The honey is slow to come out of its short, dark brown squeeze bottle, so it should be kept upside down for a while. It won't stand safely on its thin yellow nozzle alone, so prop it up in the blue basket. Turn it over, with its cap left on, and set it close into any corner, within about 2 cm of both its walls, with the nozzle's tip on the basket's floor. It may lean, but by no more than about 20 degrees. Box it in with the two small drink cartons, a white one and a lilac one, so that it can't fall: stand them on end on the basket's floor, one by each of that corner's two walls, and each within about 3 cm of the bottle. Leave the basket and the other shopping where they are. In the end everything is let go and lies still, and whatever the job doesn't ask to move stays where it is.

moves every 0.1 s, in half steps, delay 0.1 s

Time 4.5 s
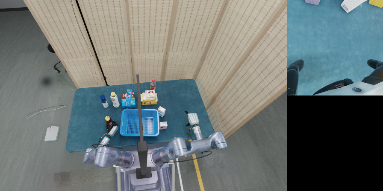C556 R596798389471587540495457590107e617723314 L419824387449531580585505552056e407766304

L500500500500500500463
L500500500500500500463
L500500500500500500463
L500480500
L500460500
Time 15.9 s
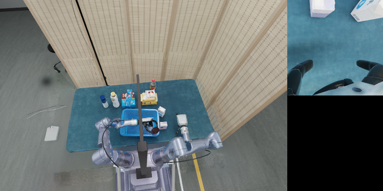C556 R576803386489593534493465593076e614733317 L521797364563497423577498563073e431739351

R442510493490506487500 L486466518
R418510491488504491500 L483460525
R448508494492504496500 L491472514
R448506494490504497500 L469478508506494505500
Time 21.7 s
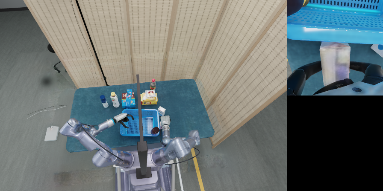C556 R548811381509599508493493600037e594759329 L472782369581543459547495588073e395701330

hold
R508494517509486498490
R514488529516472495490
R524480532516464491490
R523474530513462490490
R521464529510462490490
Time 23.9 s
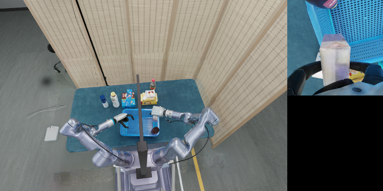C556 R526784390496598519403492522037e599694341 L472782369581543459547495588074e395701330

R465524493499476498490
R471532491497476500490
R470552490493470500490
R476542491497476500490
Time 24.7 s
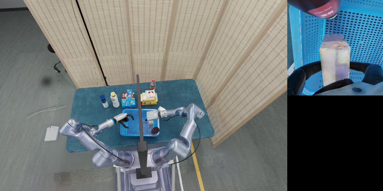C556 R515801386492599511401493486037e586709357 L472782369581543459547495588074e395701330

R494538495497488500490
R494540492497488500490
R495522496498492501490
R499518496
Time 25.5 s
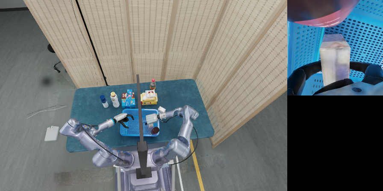C556 R515812384491599508403493476037e581719360 L472782369581543459547495588074e395701330

R502512499
R500512500
R502514499
R501508502
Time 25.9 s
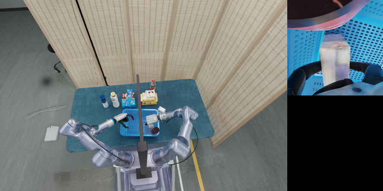C556 R515814383491599508403493476037e581721360 L472782369581543459547495588074e395701330

R501504502
hold
hold
hold
R501502502500502500528
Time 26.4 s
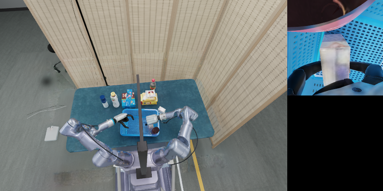C556 R515815383490599508403493476037e581722360 L472782369581543459547495588074e395701330

R500502500500502500528
R500500500500500500517
R500500500500500500505
hold
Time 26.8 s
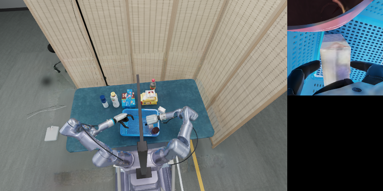C556 R515815383490599508403492477052e581722360 L472782369581543459547495588074e395701330

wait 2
R502486499
R502472499
R501454502
R503446500
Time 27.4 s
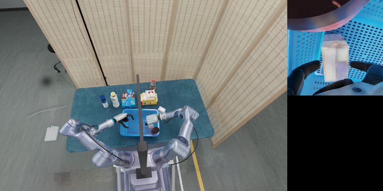C556 R515811383490599508403492476052e582718359 L472782369581543459547495588074e395701330

R510442520500512497506
R517442540498526494506
R528452554498534494523
R533462558499536496522
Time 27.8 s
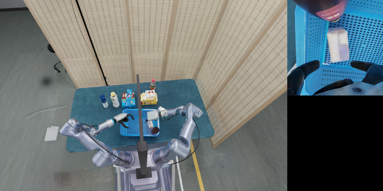C556 R518800387494600508401495488059e584707357 L472782369581543459547495588074e395701330

R543478558499538496532
R546488558498538497524
R532494536499524498513
R531496535499524498505
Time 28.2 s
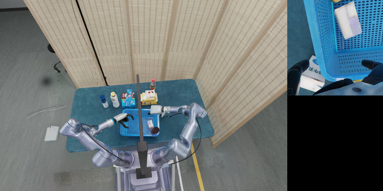C556 R526796398498600507401497513092e588701354 L472782369581543459547495588074e395701330

R539496546499532498500
R533496538499526498500
R532500536499526498500
R534504539499528498500
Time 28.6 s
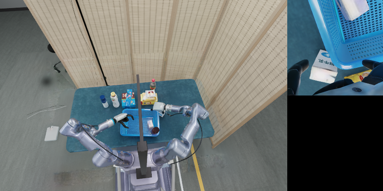C556 R532796406501600507405499530093e590700352 L472782369581543459547495588074e395701330

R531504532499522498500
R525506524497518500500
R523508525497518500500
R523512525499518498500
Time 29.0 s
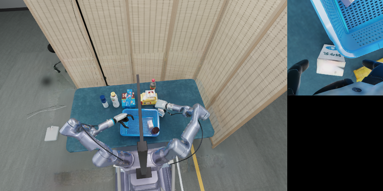C556 R538797412503600505411500545093e591701351 L472782369581543459547495588074e395701330

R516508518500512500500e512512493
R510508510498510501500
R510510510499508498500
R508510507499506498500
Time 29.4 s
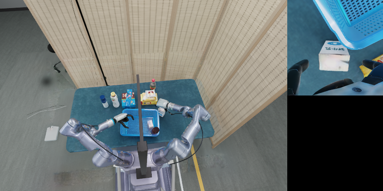C556 R542800415504600504415502552093e593703351 L472782369581543459547495588074e395701330

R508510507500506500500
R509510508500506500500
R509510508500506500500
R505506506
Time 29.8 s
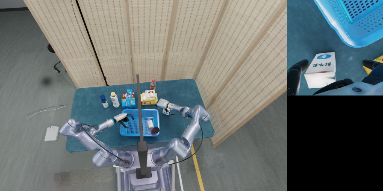C556 R543802416505600503417502555093e593705351 L472782369581543459547495588074e395701330

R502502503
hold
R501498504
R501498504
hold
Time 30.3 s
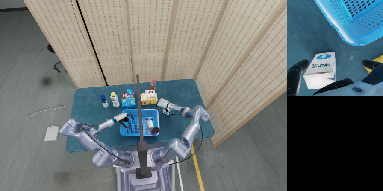C556 R544802416505600503417502556093e593705351 L472782369581543459547495588074e395701330

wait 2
R521488504499496498506
R543480511499490498506
R559484519502486496505
R558492517502484496500
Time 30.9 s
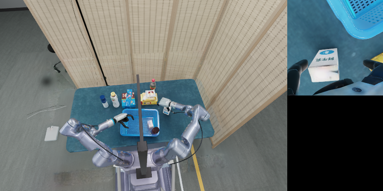C556 R549800418504600502415502553095e592704352 L472782369581543459547495588074e395701330

R546510515503486498500
R538522517503488500500
R522536506500492500500
R510542500
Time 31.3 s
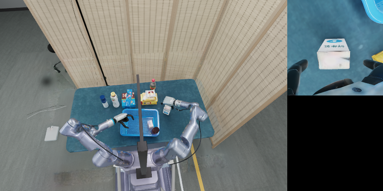C556 R557802422504600504411502546096e591710354 L472782369581543459547495588074e395701330

R499542496
R503536498
R502520499
R502512499500500500484
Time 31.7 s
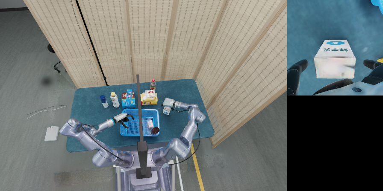C556 R557809422505600504411502545096e590717355 L472782369581543459547495588074e395701330

R503510500500500500484
R503508498500502500460
R503504498500500500460
R502500499498500501481
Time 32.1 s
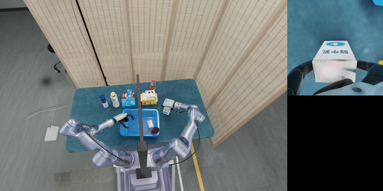C556 R558810422505600504411502545062e590719355 L472782369581543459547495588074e395701330

R503500500500500500484
R502500499500500500484
R502500499500500500484
R500480500
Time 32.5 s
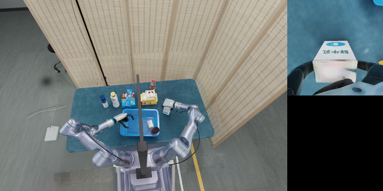C556 R558810422505600504411502545061e590719355 L472782369581543459547495588074e395701330

R500460500
R501466504
R501486504
hold
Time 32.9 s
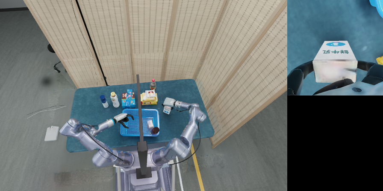C556 R558806422505600504411502545061e591714354 L472782369581543459547495588074e395701330

hold
R482464499500510500490
R466432498500522500490
R448406501502528503490
R446408495501530502490
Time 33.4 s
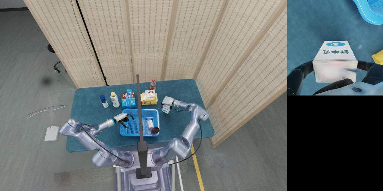C556 R554798421505600504416503553061e592704351 L472782369581543459547495588074e395701330

R438416484498532501490
R439426485500530503490
R456454481495520506490
R454470472490522507490
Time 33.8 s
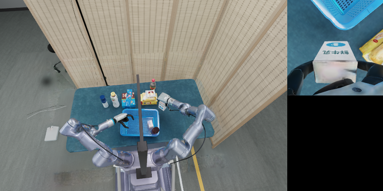C556 R543782419507600504427502568061e592690345 L472782369581543459547495588074e395701330

R443470470495522504490
R439466471495524506490
R441474471495524504490
R441482467497522502490
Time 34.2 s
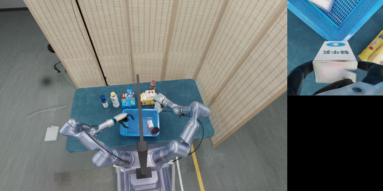C556 R533778412505600499437504578061e580679346 L472782369581543459547495588074e395701330

R439486465495520504490
R440494463495520504490
R440500463497520502490
R442504459496516501490
